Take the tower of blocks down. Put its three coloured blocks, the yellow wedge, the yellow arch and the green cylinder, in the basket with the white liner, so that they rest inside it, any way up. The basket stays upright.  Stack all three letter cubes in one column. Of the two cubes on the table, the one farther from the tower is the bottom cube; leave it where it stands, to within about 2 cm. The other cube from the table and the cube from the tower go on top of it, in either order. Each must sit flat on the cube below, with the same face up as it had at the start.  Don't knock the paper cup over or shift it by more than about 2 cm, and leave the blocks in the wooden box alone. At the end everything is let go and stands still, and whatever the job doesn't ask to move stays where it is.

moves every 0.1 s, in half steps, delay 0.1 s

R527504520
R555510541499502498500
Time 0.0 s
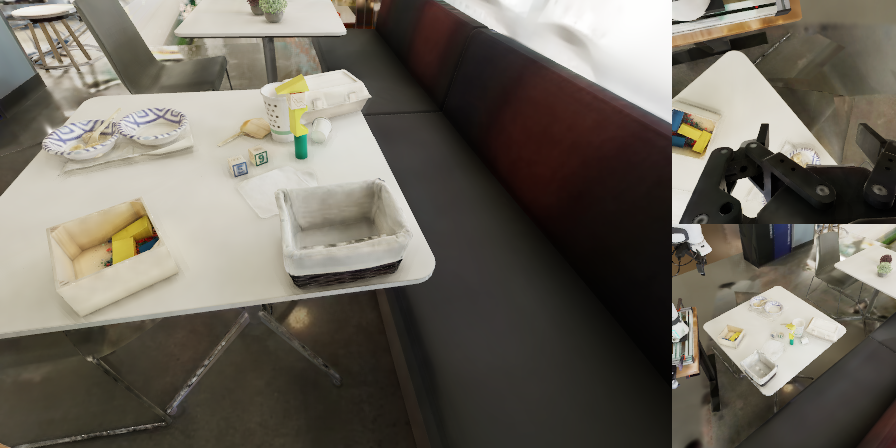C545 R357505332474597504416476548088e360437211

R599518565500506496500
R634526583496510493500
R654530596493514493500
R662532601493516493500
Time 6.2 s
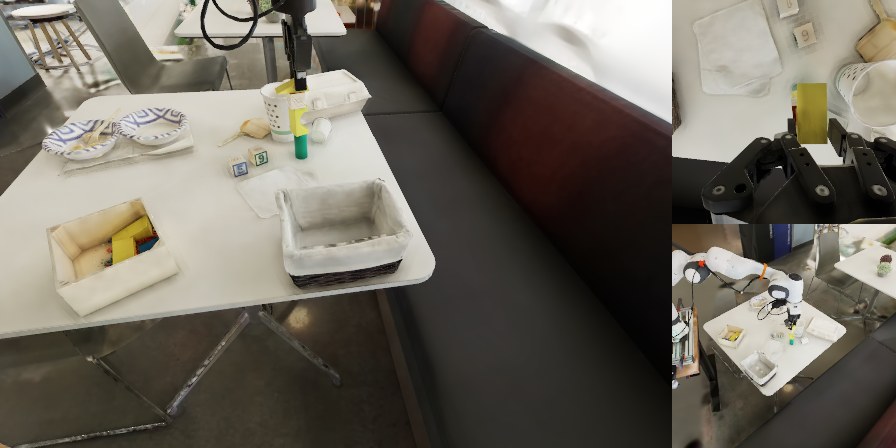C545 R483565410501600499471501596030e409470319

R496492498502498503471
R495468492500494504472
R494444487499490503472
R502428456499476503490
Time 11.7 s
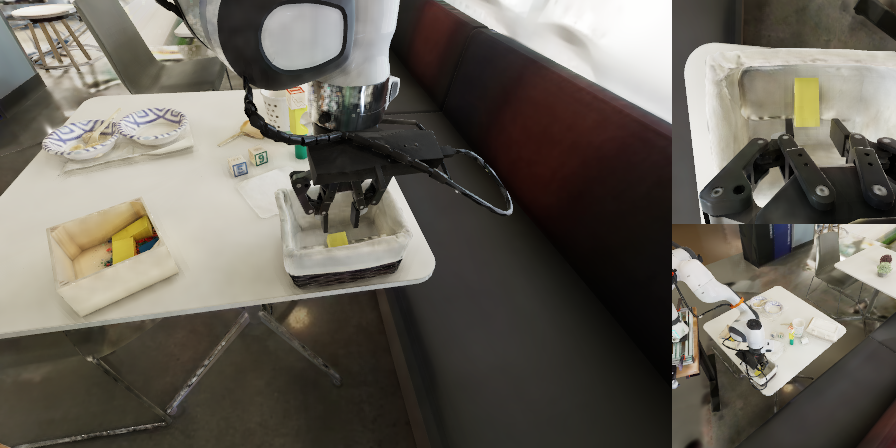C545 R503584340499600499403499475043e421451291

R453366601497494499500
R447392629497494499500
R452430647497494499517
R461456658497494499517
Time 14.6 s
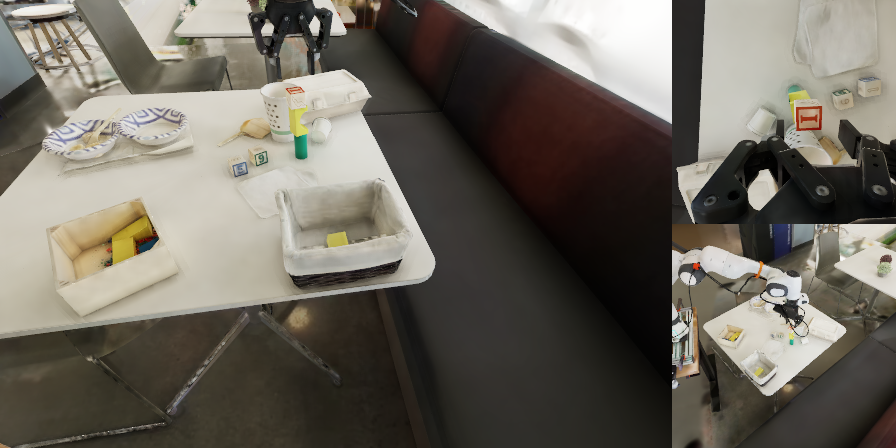C545 R481560409501600500407501463059e413465313

R496496498
hold
hold
hold
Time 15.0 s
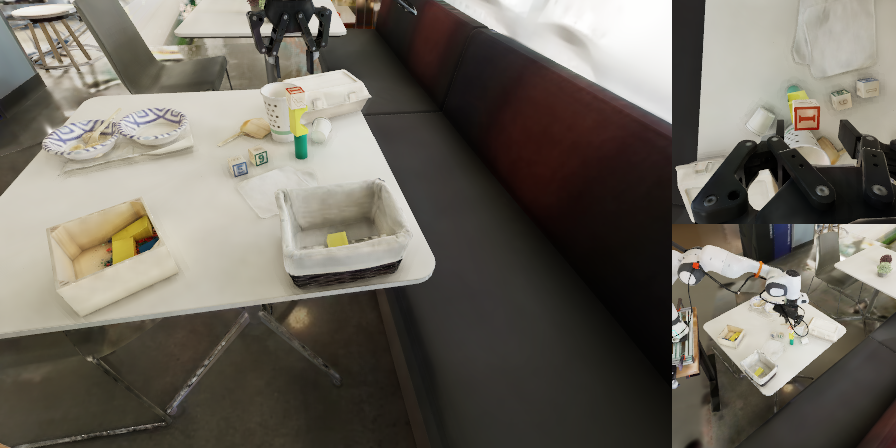C545 R481560408501600500407501462059e413464313

hold
hold
hold
hold
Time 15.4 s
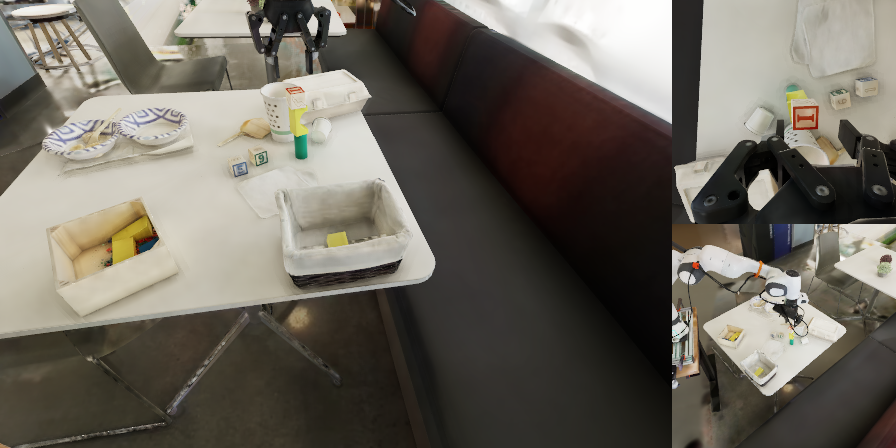C545 R481560408500600500407500462059e413464313

hold
R507520507500494500500
R510538512502488499500
R509554511502488499500
R508568509502490499500
R506566506500494500500
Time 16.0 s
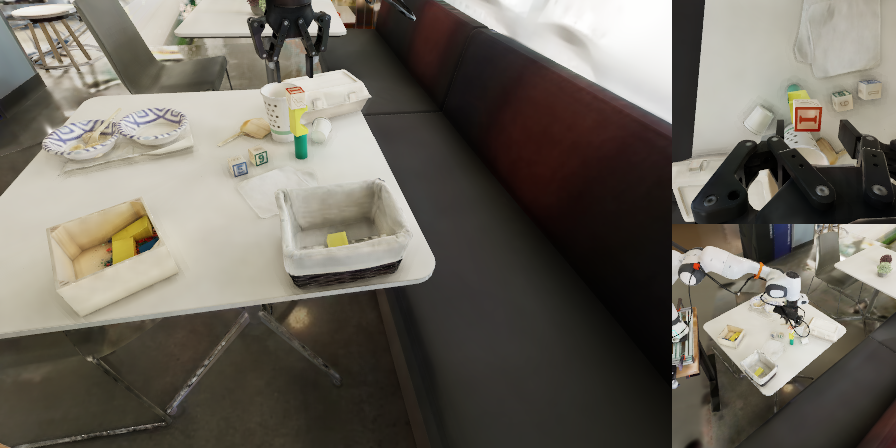C545 R481564409501600501409501458059e413466314

R506558506
R508542505
R509528506
R507514503
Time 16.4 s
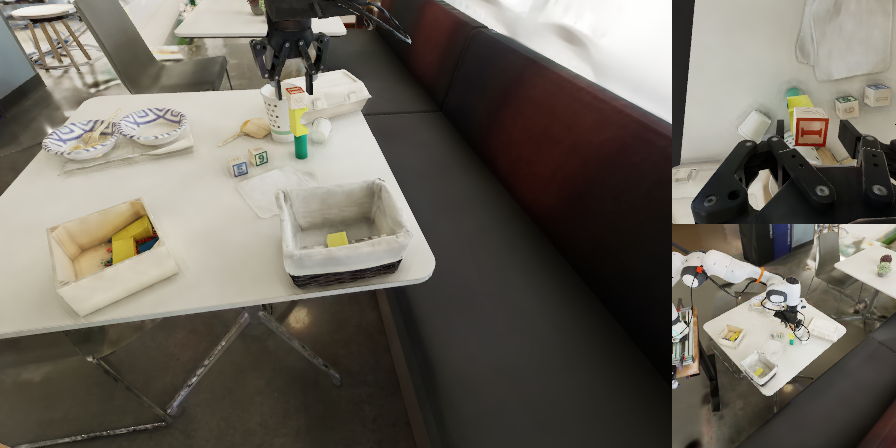C545 R480571409500600501410500456059e414468315

R503504501498502501500
hold
hold
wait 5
R503502501
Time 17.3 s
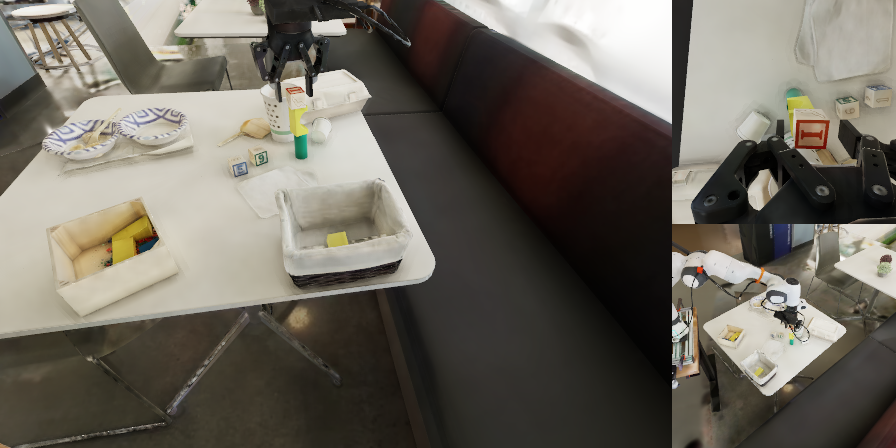C545 R480571408500600500410500456059e414468315

R504504502
R502504503
R502504503
hold
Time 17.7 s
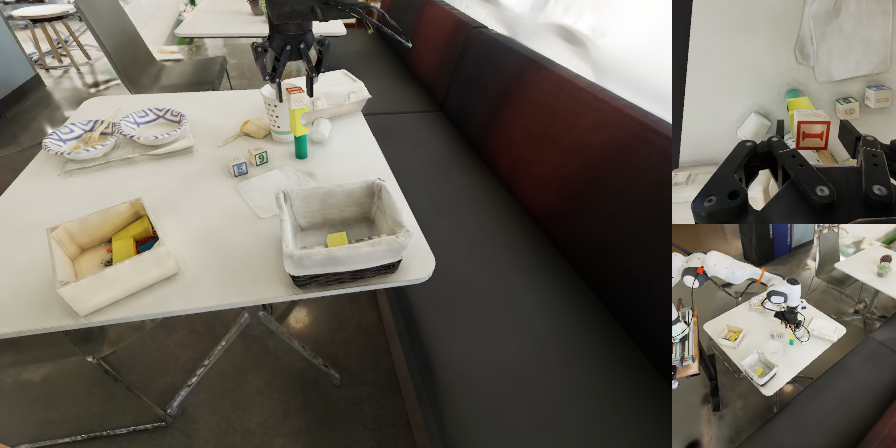C545 R481571409499600500410500457059e414469315

hold
hold
hold
hold
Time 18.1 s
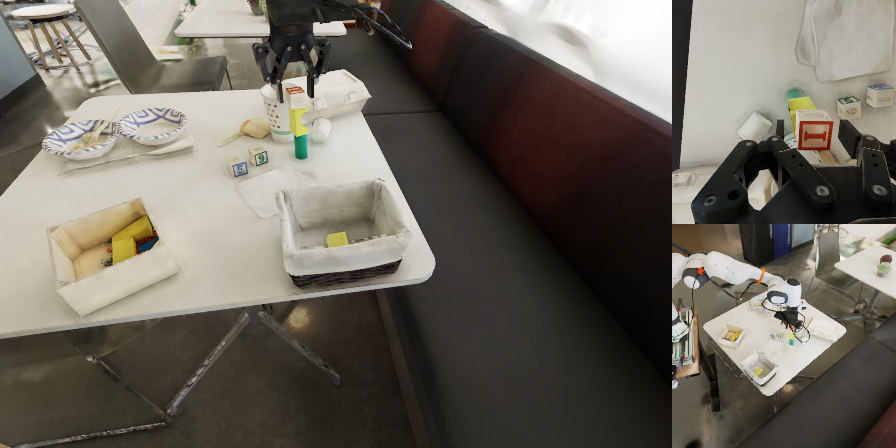C545 R481571409500600500410500457059e414470315

R497496499499500498460
R496496498499500498460
R496496498499500498460
R496496498499500498460
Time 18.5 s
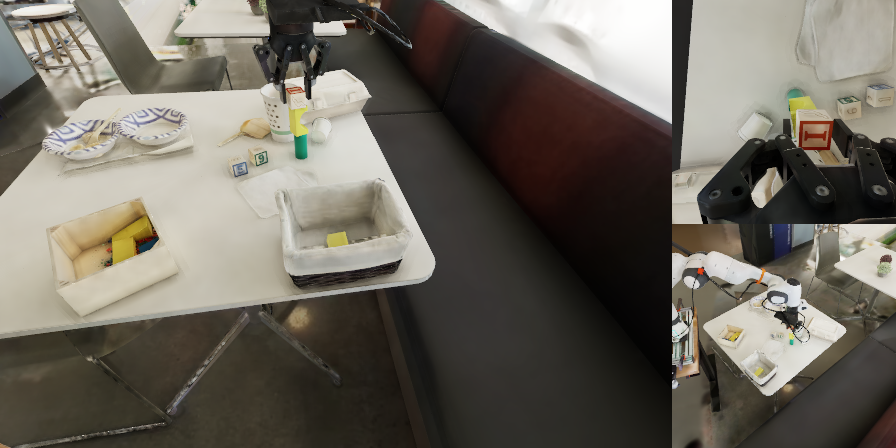C545 R481571409500600500409500458039e414470315

R496494498498500501462
R495492496498498501470
R492466491498498501470
R490440488498498501470
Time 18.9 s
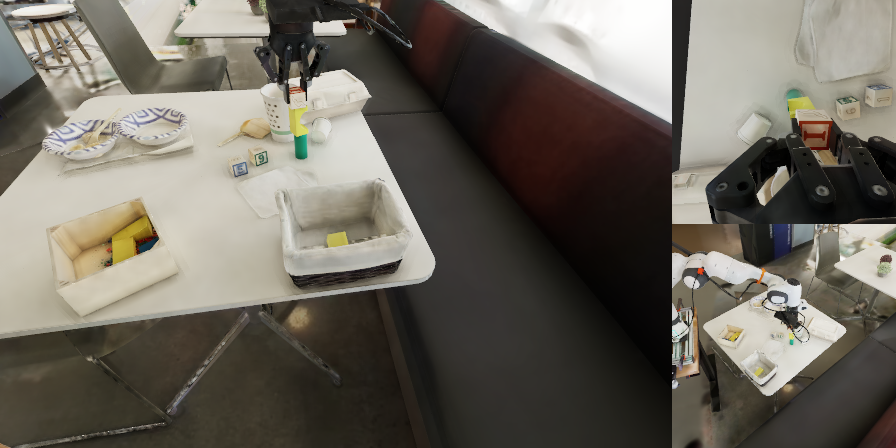C545 R481571409499600500409499458031e414469315

R466426481500494500490
R443422475502492496490
R405460452502490496490
R374502429501486494490
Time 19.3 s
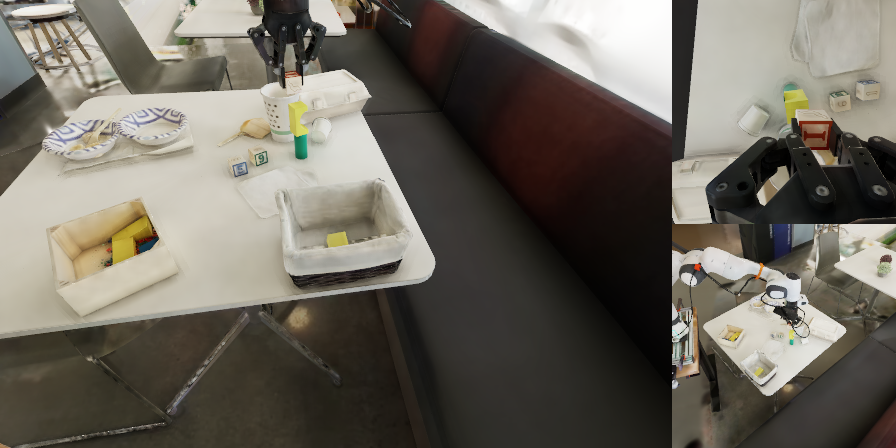C545 R476562408499600500410500456031e411463313

R365542415500486496490
R367566407500486496490
R387578413500488496490
R408580423501490494490
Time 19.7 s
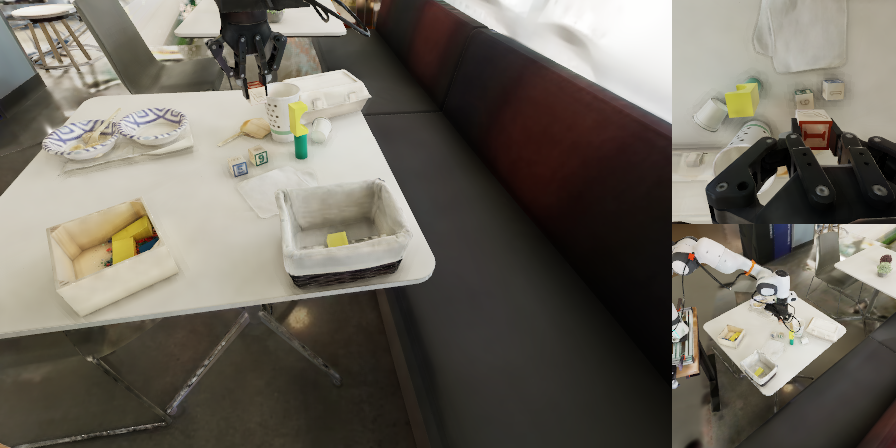C545 R458571401500600499413499450031e405453309

R437582446502492496490
R460582467505494497490
R481574481505496497490
R497570492504498495490
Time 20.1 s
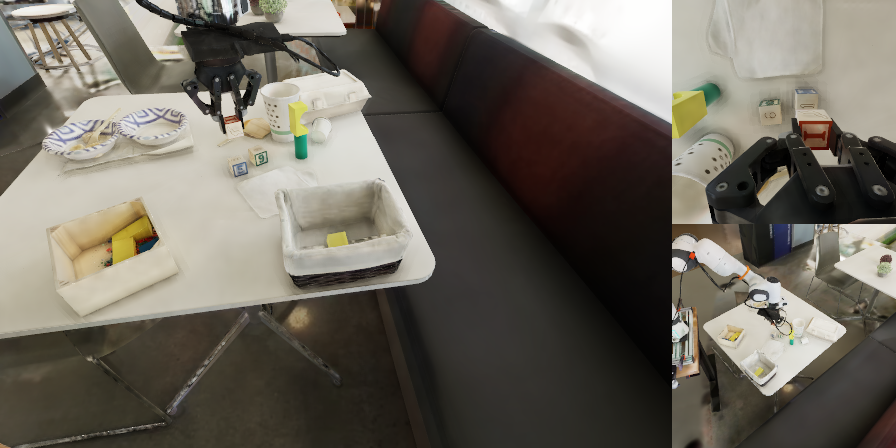C545 R450583395500600499415499447031e404452309

R504560500504498495490
R509552503504500495490
R510538505
R512526507
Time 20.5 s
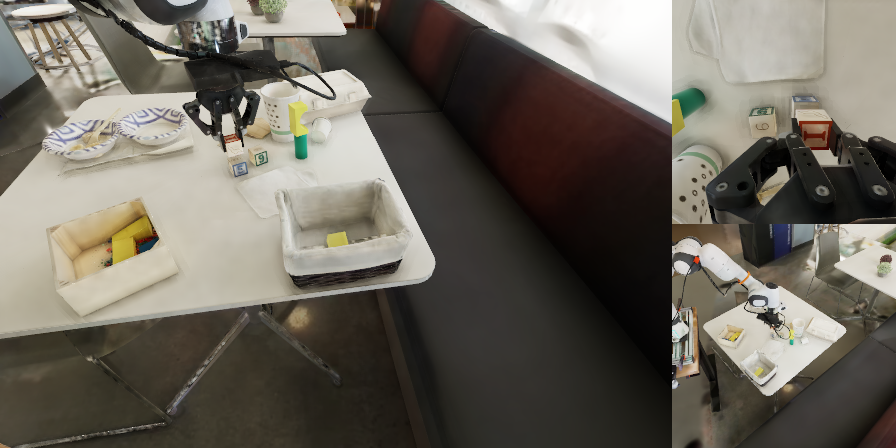C545 R449591394500600499415499447031e405455311

R512516500503498498490
R509508492502498499490
R509504492
R509504492
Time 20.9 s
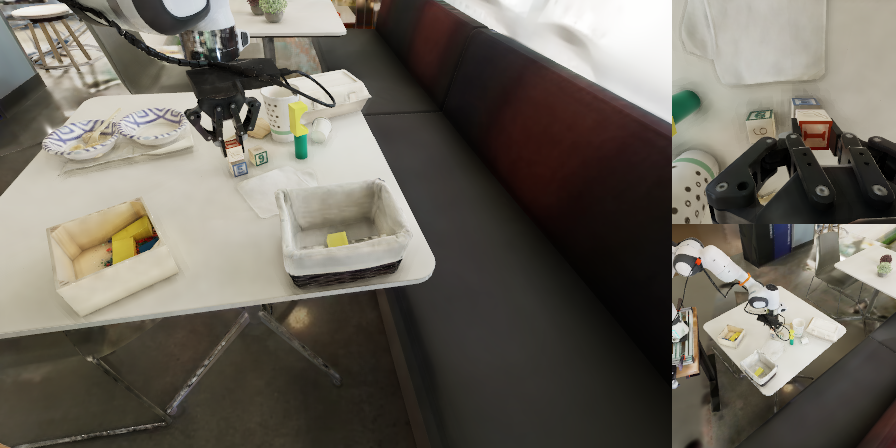C545 R449593394499600499415499447031e406456312

R507504493
R506504494
R506504494
R506504494
R506502494
R505502497
R503502498
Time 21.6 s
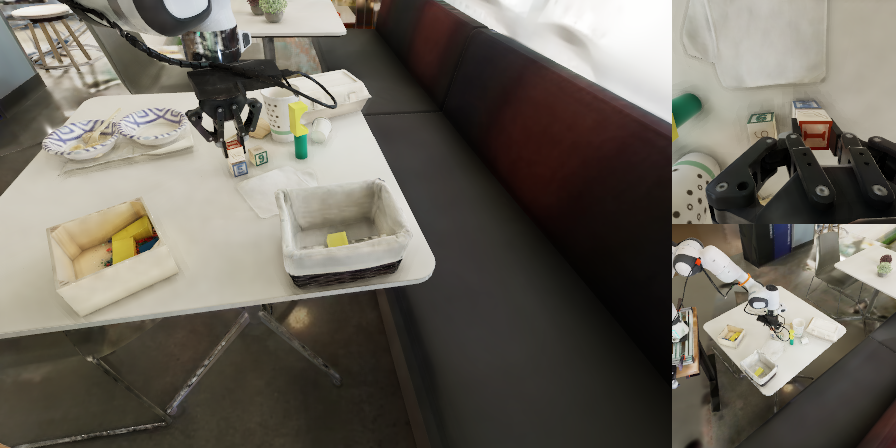C545 R450593393500600499415499447031e406456311

hold
hold
hold
hold
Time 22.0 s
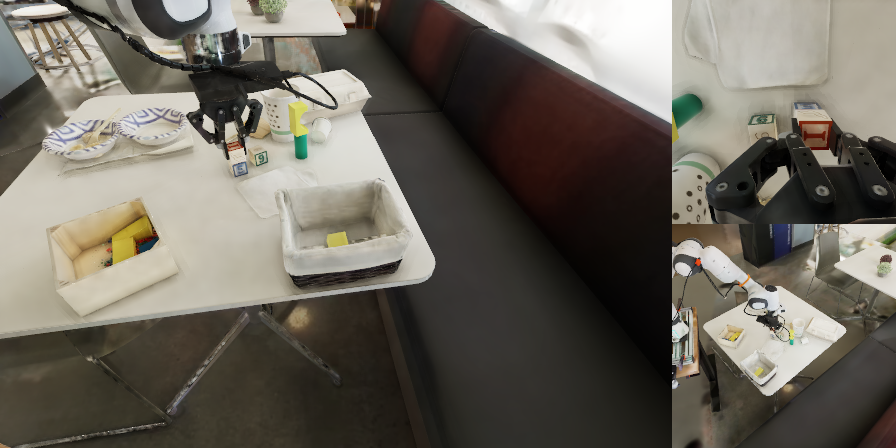C545 R450594393500600500416500446031e406456311

hold
R500500500500500500529
R501500502500500500529
R500500500500500500529
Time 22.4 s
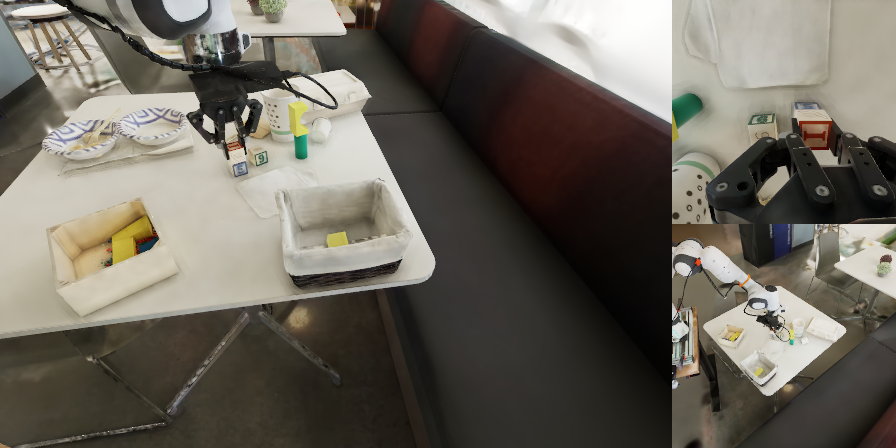C545 R450594393500600500416500446038e406456311

R499498498500500500521
R496468493498502501513
R494438487498502504500
R518390503498504504500
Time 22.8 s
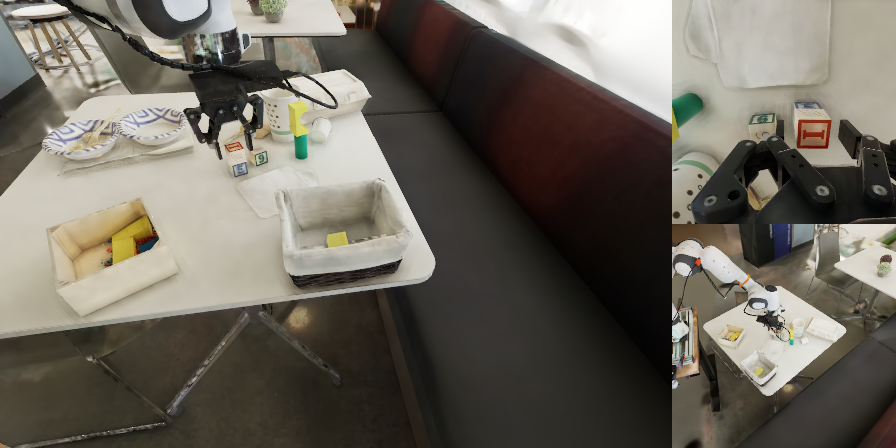C545 R451592394500600500416501446060e406455310

R540352515497504507500
R575348540498508508500
R599360562501510509500
R609390570501510509500
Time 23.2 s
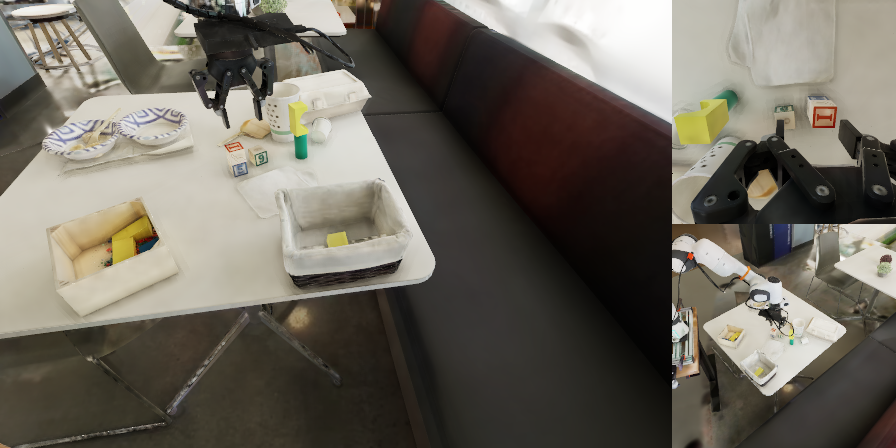C545 R461571397501600500414501449060e406452307

R610416572500510507500
R600460571498508508500
R593494571498506508500
R567534564500506507500
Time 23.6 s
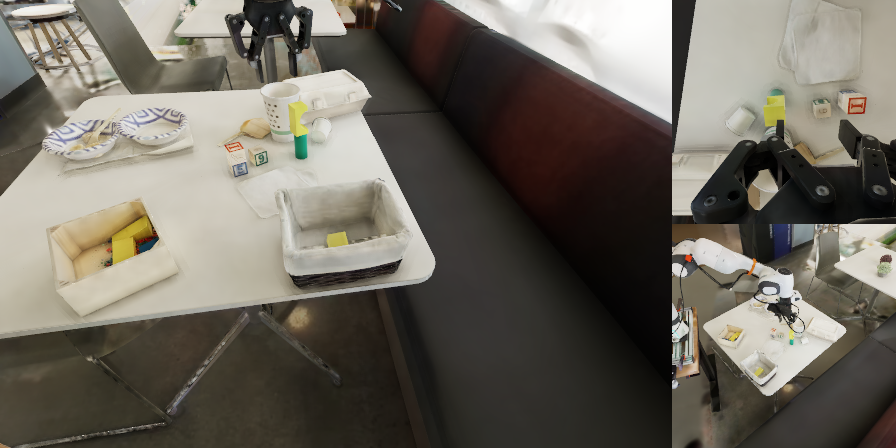C545 R477558404502600500412501452060e410457309

R547560555503504505500
R524562541503502505500
R509550532505502504500
R497522521502502503500
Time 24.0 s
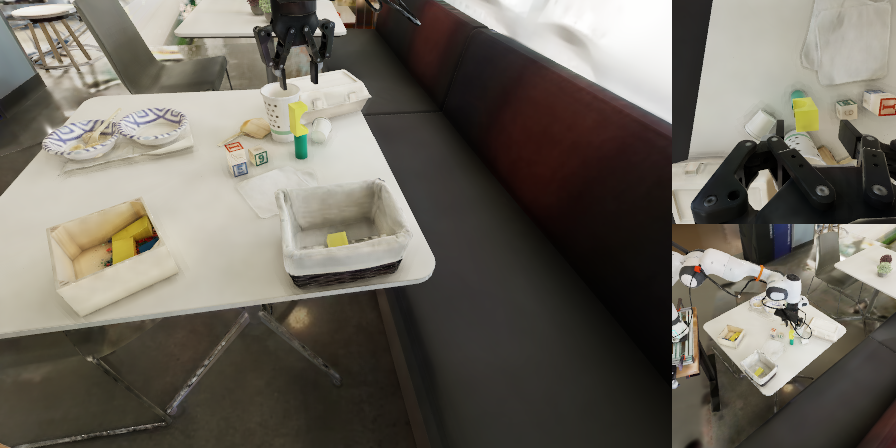C545 R483567408501600500411501454060e415467314

R488502510499502503500
R485492507
R485492507
R487492506
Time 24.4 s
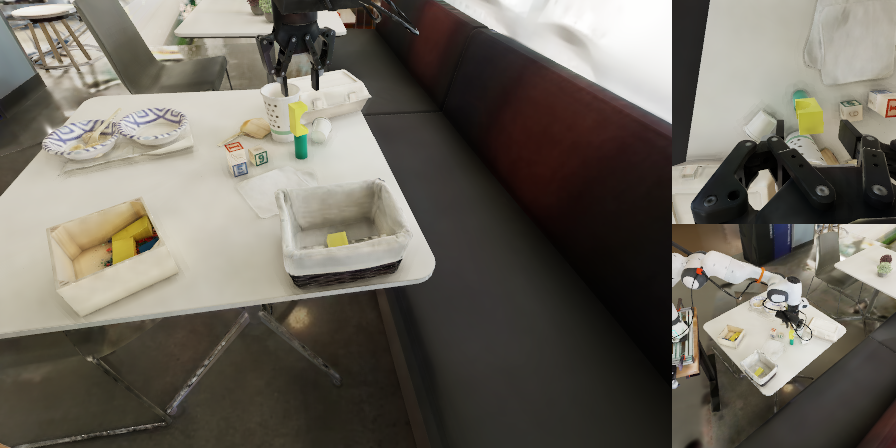C545 R483568409501600500412501453060e415469314

R489492505
R491492504
R491492504
R491494501
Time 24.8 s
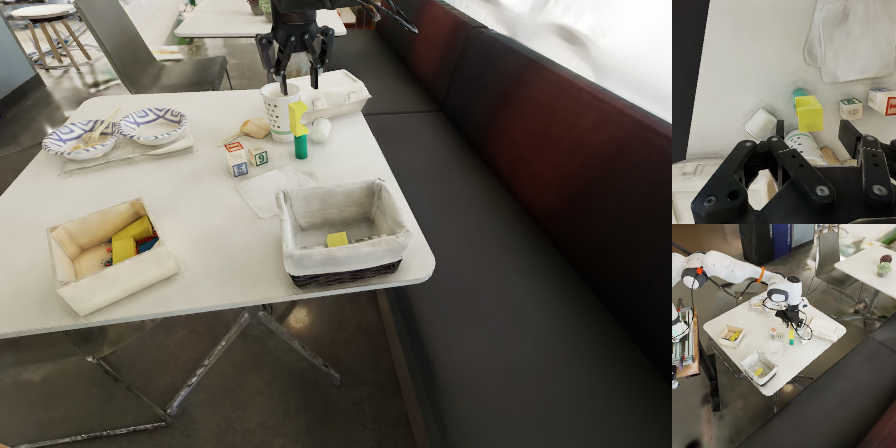C545 R483567410501600501411501453060e415469315

R493496500
hold
hold
hold
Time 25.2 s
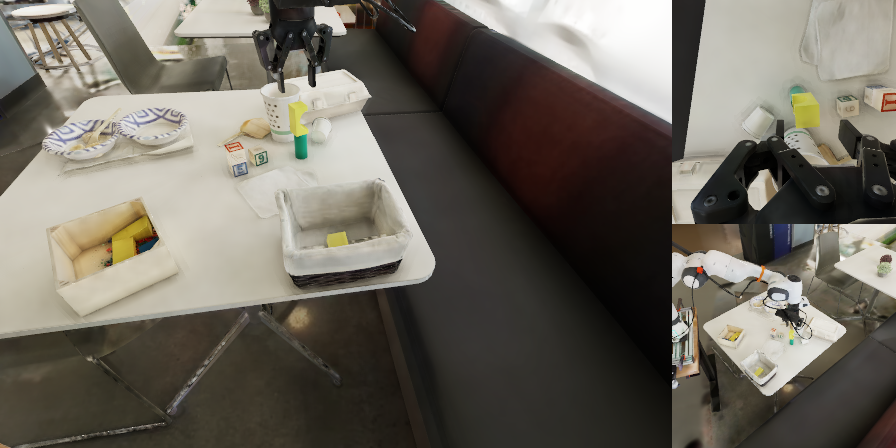C545 R482567410500600500411500454060e414469315

hold
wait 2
R503520505502488499500
R506538510503476498500
R506556510504472500500
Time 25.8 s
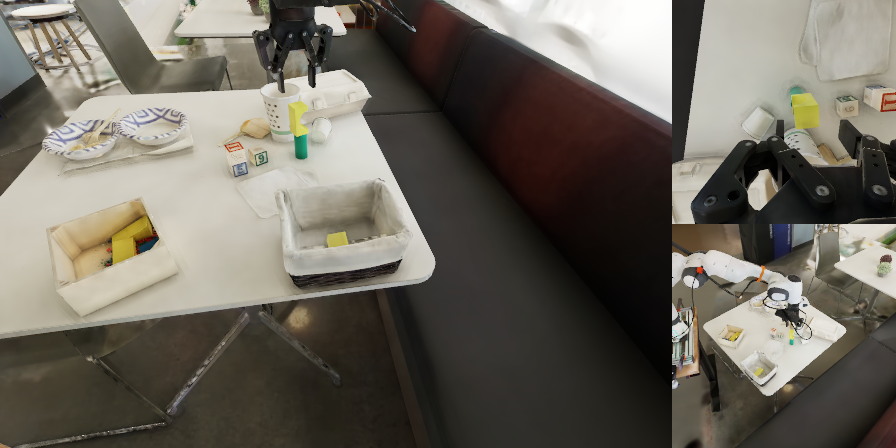C545 R482567409500600500412500452060e414470315

R508568509504472500500
R509566511506480498500
R510558512506486498500
R510542512505490497500
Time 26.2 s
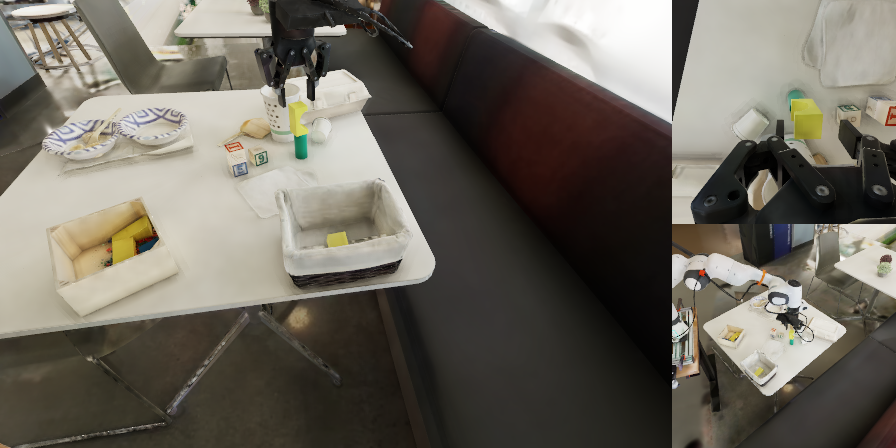C545 R481575409499600499416499445060e415472316

R510530512505490497500
R507516507503492498500
R503506505502494499500
R503504505
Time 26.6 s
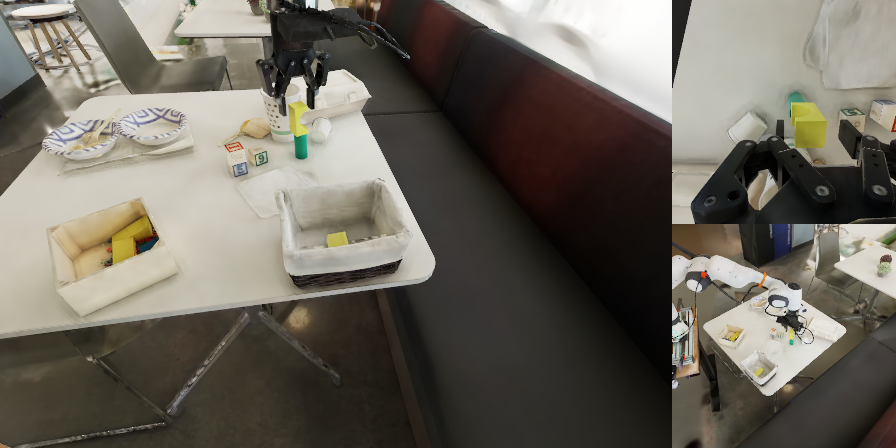C545 R481578409499600499416499445060e416474317

R503504505
R503504505
R503504505
R503504505
R503504505
R505504504
R507504503
R507504503
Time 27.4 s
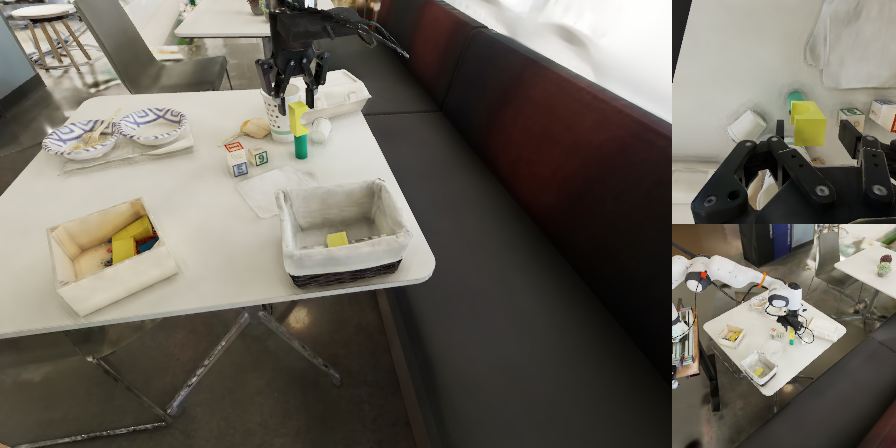C545 R481578409499600499418499443060e416474317

R505504504
R503504505
R500504504
hold
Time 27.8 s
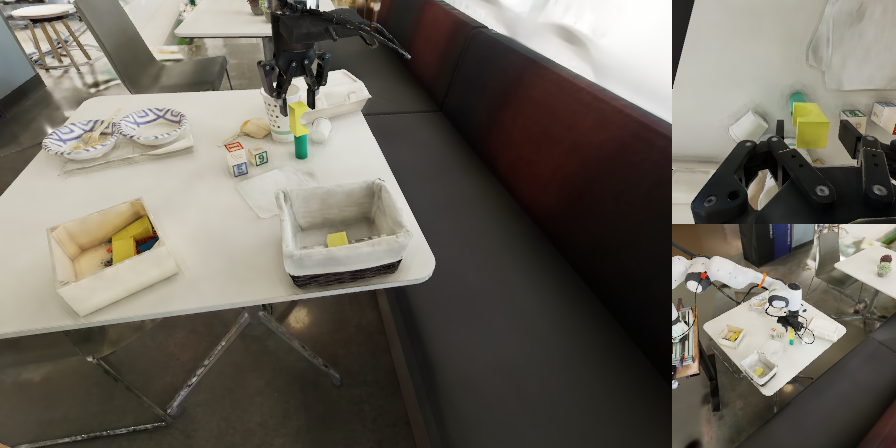C545 R482578409499600500418499443060e416474316

hold
hold
hold
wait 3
R499498498499502498460
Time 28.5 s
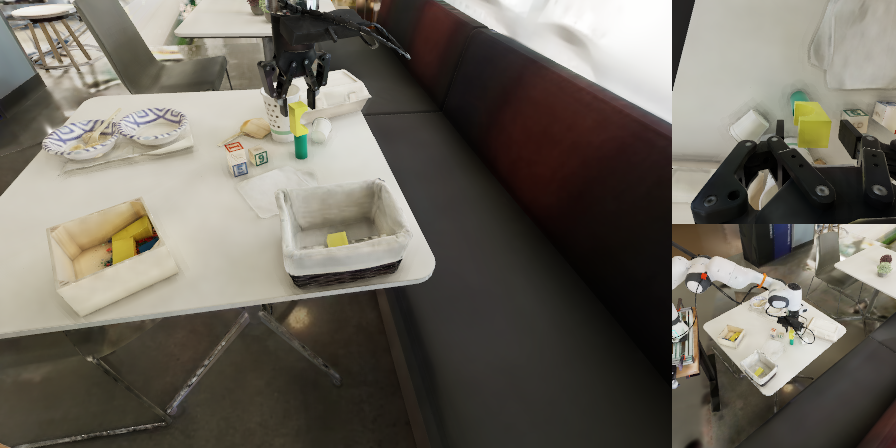C545 R482578410499600500418500443060e416475316

R499496498499502498460
R498496497499502498460
R498496497500502500460
R498494497500502500462
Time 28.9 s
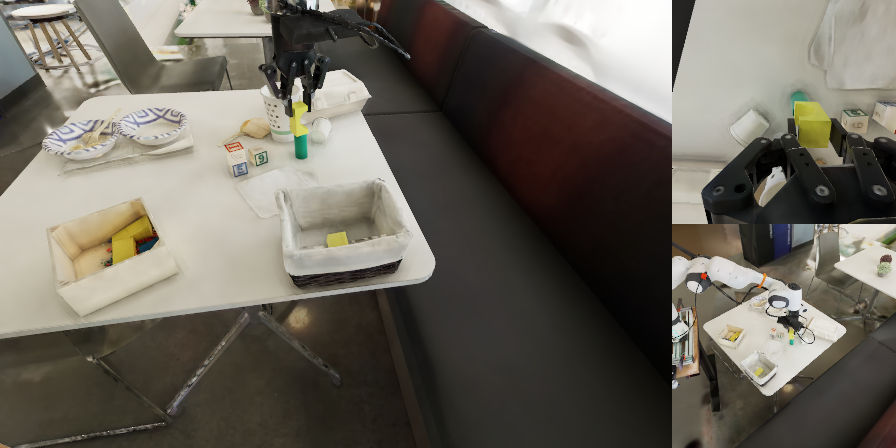C545 R482578410500600500418500443030e416474316

R498492497500502500470
R492466488498506501471
R488440481497510502471
R497410447498534501490
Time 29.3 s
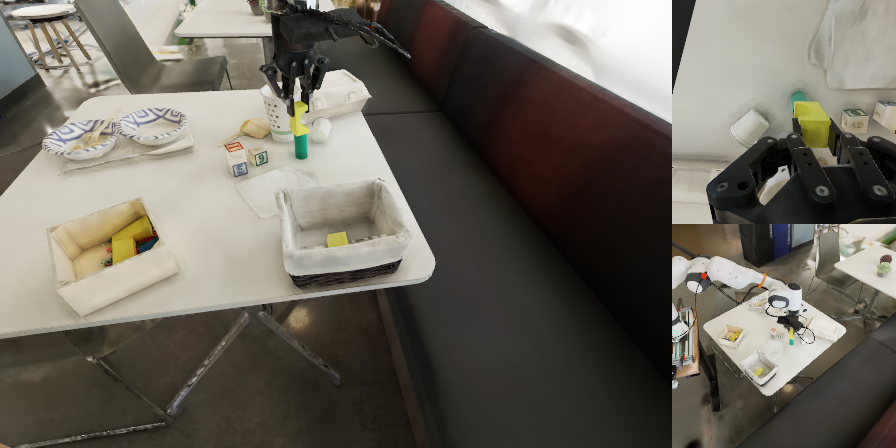C545 R482577410500600501418500443030e416472315

R503386412501556502490
R507394363502580503490
R503412327502596506490
R497440310502606506490
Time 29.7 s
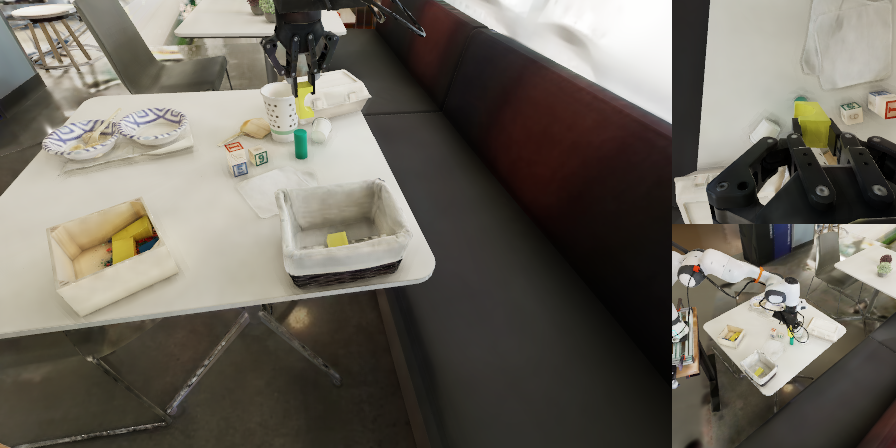C545 R487563400502600502404502471030e414462310

R490462307502610506490
R481474315502612506490
R478478324503612505490
R479478330503612505490
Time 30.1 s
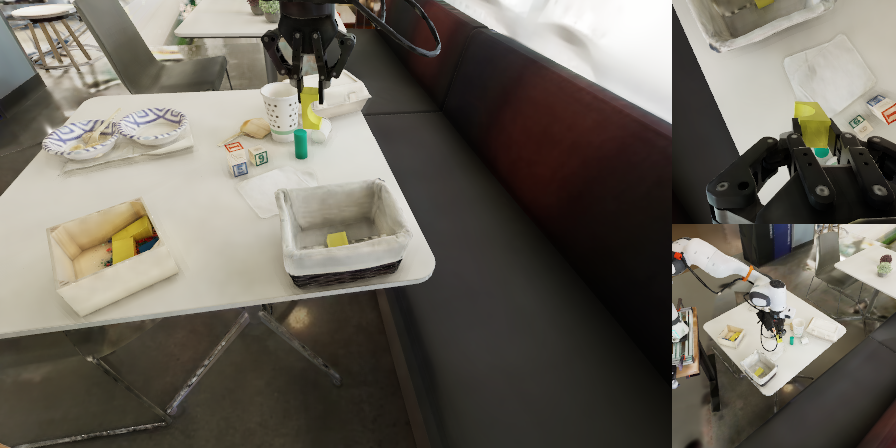C545 R491559375502600501403501524030e410448299

R480478332505614504490
R482494331505614504490
R484510330505614504490
R489554353505606504490
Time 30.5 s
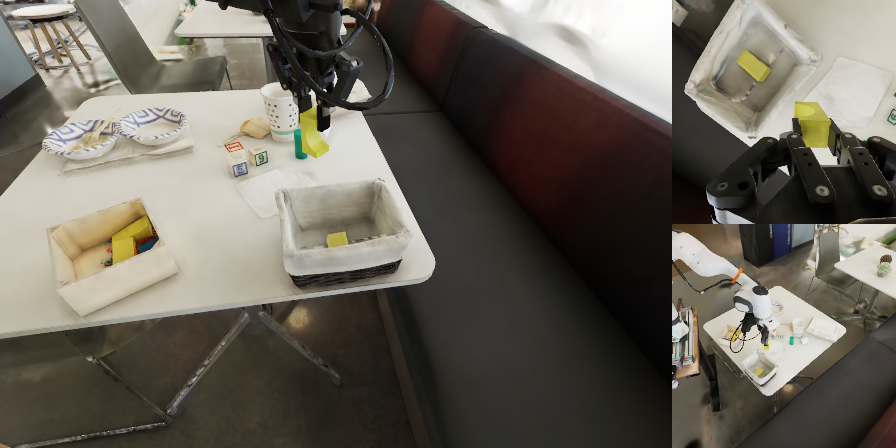C545 R494559352502600500430501572030e406440292

R496590375504598502490
R491612416504580502490
R488622448501564502490
R489614479502540503490
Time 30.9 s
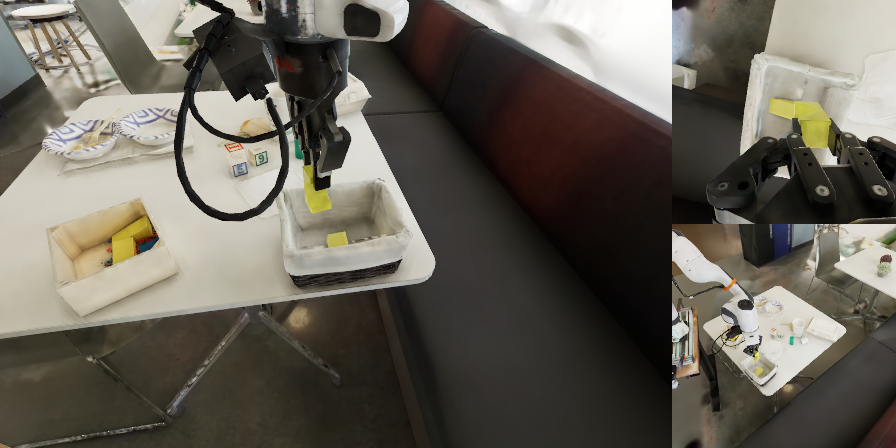C545 R494573337502600500464500593030e407440291

R492602495504524502490
R495582503504512502490
R499566506504508502490
R502544506504506502490
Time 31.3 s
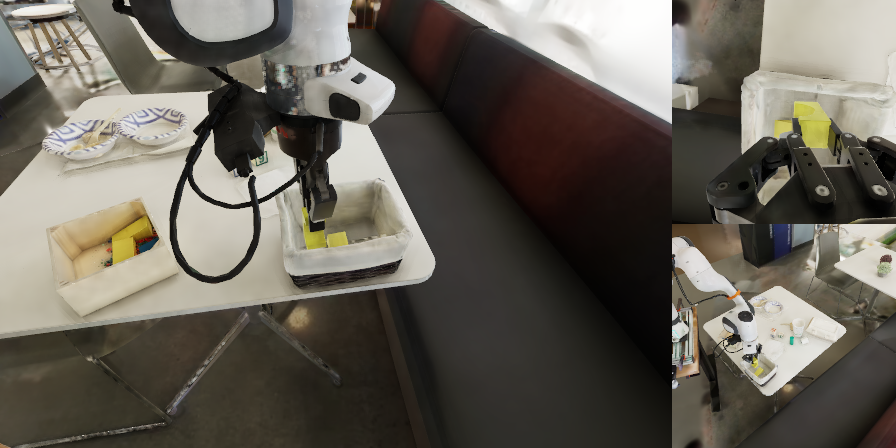C545 R493587336501600500471501596030e411446295

R505528504506506501490
R499512498504506502490
R492502491500506504490
R490496492500506504490
